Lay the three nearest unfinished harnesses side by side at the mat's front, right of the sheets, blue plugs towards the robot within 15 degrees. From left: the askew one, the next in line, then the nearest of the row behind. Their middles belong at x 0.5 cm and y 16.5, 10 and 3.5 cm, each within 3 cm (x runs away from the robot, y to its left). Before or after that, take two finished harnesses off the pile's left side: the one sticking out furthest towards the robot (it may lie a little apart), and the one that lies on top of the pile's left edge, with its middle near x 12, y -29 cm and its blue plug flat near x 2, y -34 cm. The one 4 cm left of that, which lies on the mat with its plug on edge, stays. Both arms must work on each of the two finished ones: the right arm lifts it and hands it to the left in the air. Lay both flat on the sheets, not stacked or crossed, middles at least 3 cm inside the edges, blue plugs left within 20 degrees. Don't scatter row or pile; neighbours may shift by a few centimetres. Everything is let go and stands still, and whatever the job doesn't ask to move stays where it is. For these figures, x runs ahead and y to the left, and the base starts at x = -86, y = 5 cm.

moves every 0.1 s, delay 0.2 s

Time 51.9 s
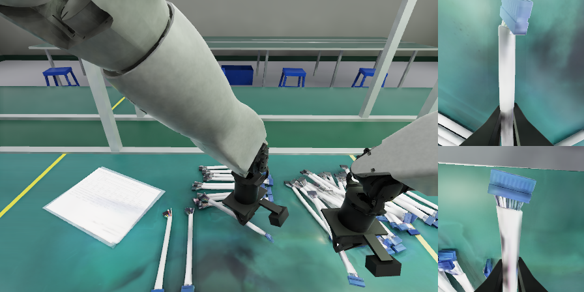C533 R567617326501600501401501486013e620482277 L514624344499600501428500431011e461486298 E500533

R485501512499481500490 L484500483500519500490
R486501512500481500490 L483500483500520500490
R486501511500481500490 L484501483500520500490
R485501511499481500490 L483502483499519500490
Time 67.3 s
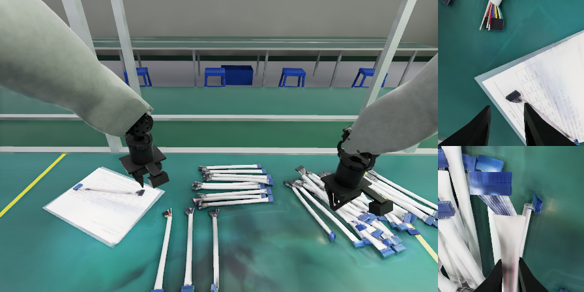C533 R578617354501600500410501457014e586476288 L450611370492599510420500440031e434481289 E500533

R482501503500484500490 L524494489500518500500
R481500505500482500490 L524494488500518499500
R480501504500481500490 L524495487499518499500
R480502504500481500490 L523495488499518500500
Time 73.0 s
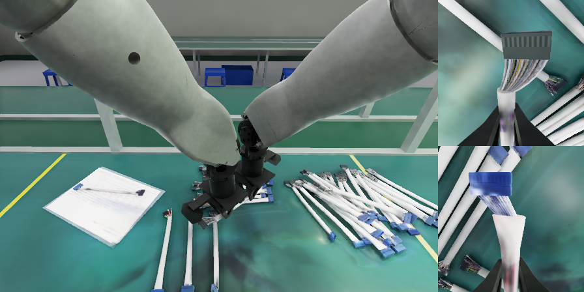C533 R522616362500600500567500426028e566486298 L505616346507600506433500574012e453479291 E500533

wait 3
R505490503 L500503500
R510481506 L500506500
R523479507 L494505502500495500490
R532480508 L489504502500491500490
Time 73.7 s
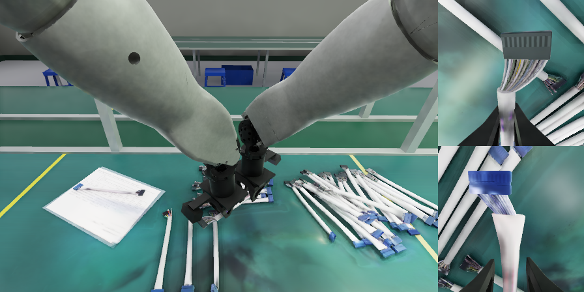C533 R523614362500600499568499426029e568485297 L505616347507600506433500575012e453479292 E500533

R528487505 L489502502500492500490
R527492500500501501508e507490490 L488502503500491500490
R531494499500500501508e505489490 L484503504500487500490
R530493499500499499505 L483502504500487500490
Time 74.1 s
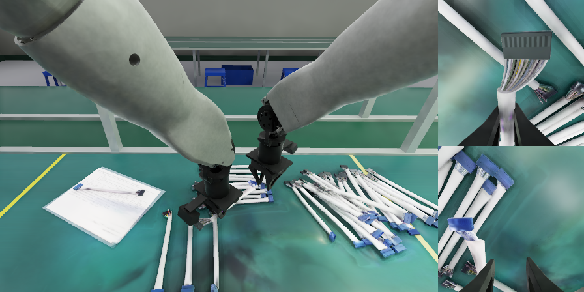C533 R535608365499600500567501426033e574481294 L501618348506600506425500567012e452479292 E500533

R528492500501500500506 L482502504500487500490
R532492500501500501505 L482501504500487499490
R534493499e504491491 L484501504500488499490
R533493501e500491491 L480501505501485500490
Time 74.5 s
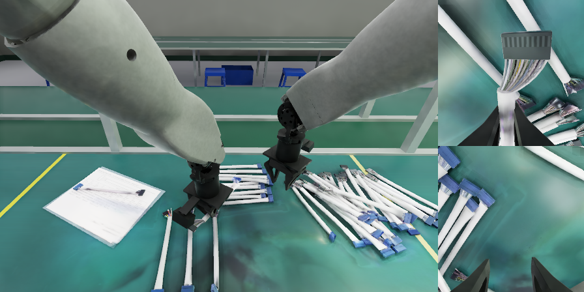C533 R547606364500600501567501426041e577478291 L494619350505600507414501551012e451479292 E500533

R530492500 L477502506501482500490
R511495499 L474502507500481500490
R503498500e491497498 L474502507500481500490
Re487498499 L475502507501481500490
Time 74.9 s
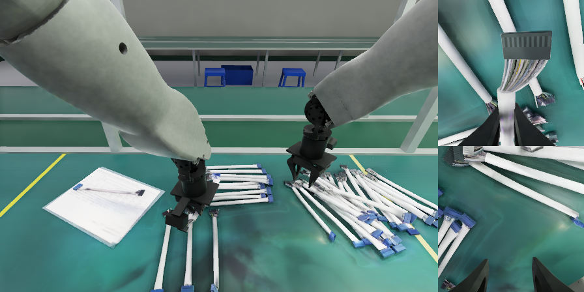C533 R559603365500600501567501426041e579475288 L484620352503600508404500529012e449479291 E500533

L475502508501481500490
R495499500 L475502508500480499490
R497499500 L474502508500480499490
L473503508500481500490
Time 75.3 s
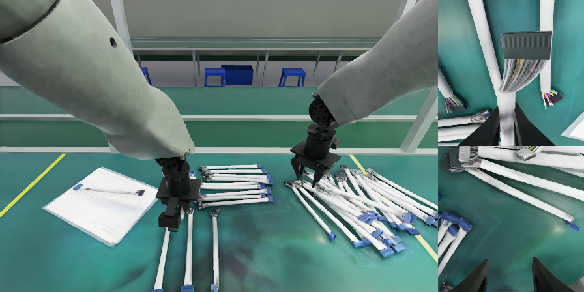C533 R561604365500600501567501426041e577475288 L474621355500600509400500501012e447479291 E500533

L474503508500481500490
L475504507501481500490
Re493499500 L474504507500480500490
Re493499500 L474505506500480500490e484507502
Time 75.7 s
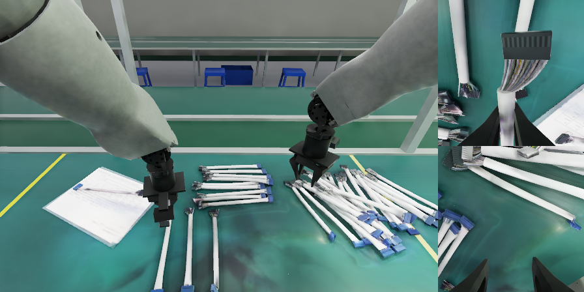C533 R560603365500600501567501426041e577475287 L463621358498599510404501473012e444480291 E500533

L474505508501481500490e482508503
L473505506500480499490
L472505506499480500490
L474504507500481500490
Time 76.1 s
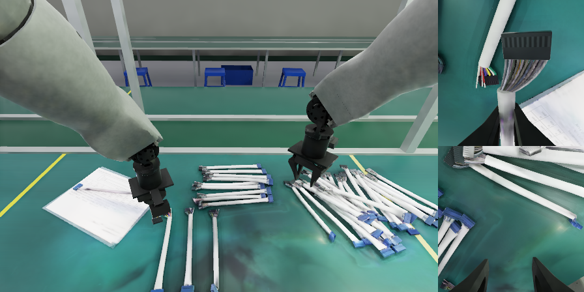C533 R560603365500600501567501426041e575474287 L452623361495599509415501447012e440482292 E500533

L474504507500481500490
L473505506500480500490
L473505507500480500490
L474505506500480500490e479511501
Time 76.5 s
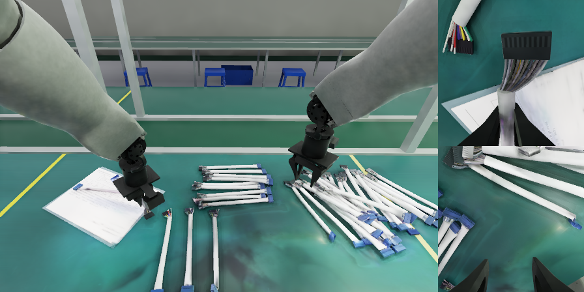C533 R560603365500600501567501426041e575474287 L440624365492599507436501423012e434485293 E500533

L474505506500480499490e477512501
L472505506500480499490
L473505507500481500490
L475507506500481500490
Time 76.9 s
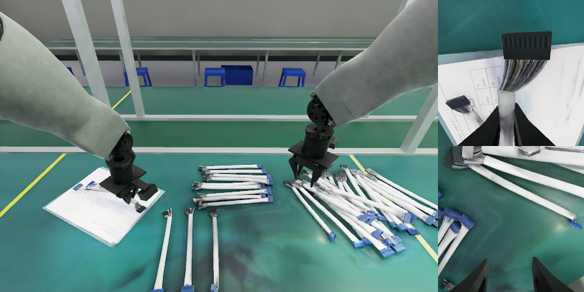C533 R560603365500600501567501426041e575474287 L431625367492599505457501410012e429488293 E500533

L478508505500481499490
L484513502499484499490e483515504
L491517500499487500490e486516505
L496518498499492500490
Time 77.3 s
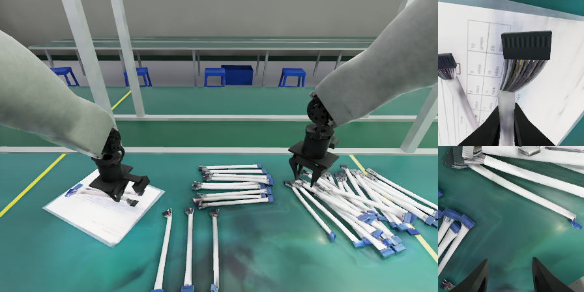C533 R560603365500600501567501426041e575474287 L421628370490599503483501401012e424493295 E500533

L500515498499496500490
L501507499500498500517
L501502500500499499517
L501501499500500499514
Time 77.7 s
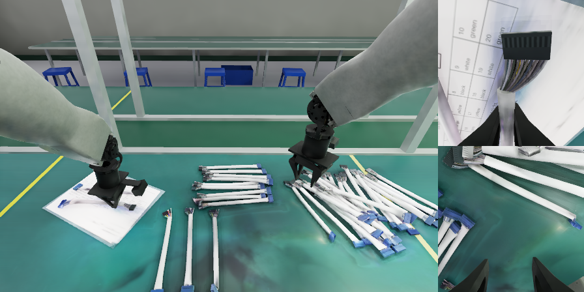C533 R560603365500600501567501426041e575474287 L420633369489599501489500401020e421496296 E500533

hold
hold
hold
hold
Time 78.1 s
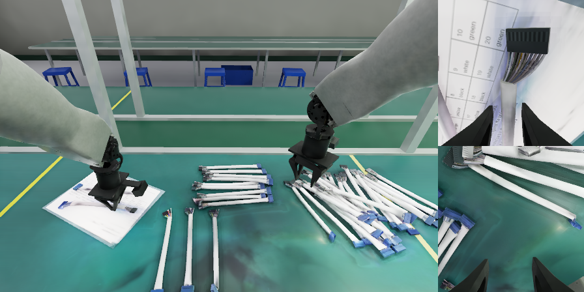C533 R560603365500600501567501426041e575474287 L420633369489599501489500401027e421495296 E500533

L501485500
L500473500
L500473502
L500477503501500500518
L500481500500500500518
L499484499500500500511
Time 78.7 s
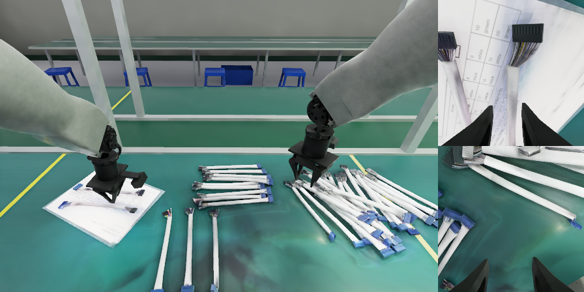C533 R560603365500600501567501426041e575474287 L421623370490599503489502401035e421491293 E500533

L499486499e494494492
L500487500e494495492
L500490500
L498492499
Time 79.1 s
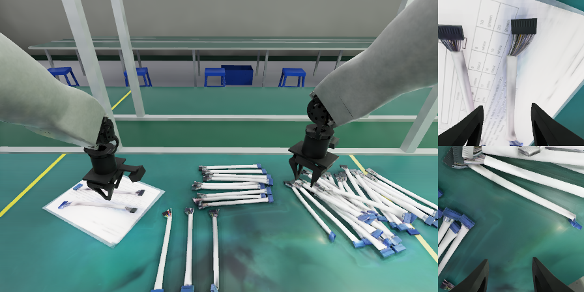C533 R560603365500600501567501426041e575474287 L422618370491600502489501401045e421489290 E500533

L498492499
L499492499
L499492499
L499495499
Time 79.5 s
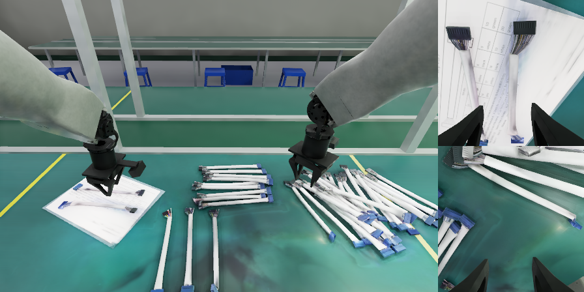C533 R560603365500600501567501426041e575474287 L422615370491600502489501401045e420487289 E500533

L499498499
L498500499
L498500499
hold
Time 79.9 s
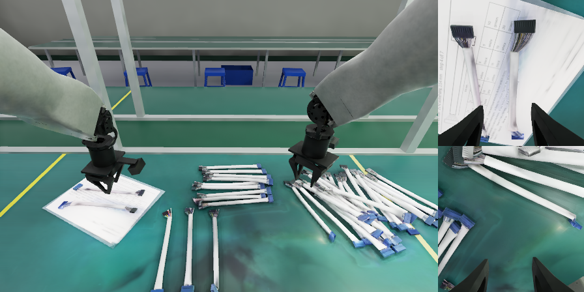C533 R560603365500600501567501426041e575474287 L422614370491600502489501401045e420486288 E500533

hold
hold
hold
hold
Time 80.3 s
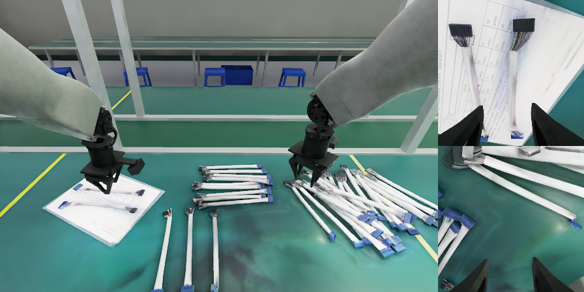C533 R560603365500600501567501426041e575474287 L421614370490600502489501401045e420486288 E500533

hold
hold
hold
hold
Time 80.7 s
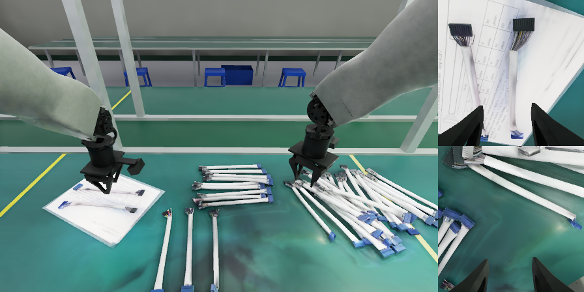C533 R560603365500600501567501426041e575474287 L421614370490600502489501401045e420486288 E500533

hold
hold
hold
hold
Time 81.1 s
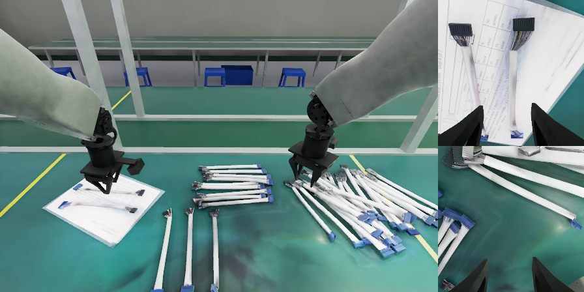C533 R560603365500600501567501426041e575474287 L421614370490600502489501401045e420486288 E500533

done
